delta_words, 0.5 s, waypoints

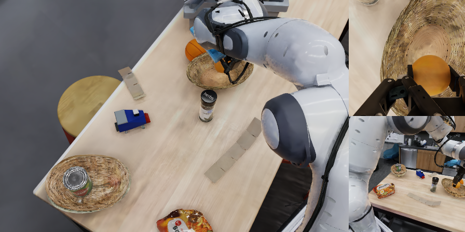R 157 910 723, -1 100 -2, -49 1 87, 51. Camera 997, 0 87 50, 100 0 0

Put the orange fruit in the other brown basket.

R left 1 down 36 away 8 tipaway 1 close 40
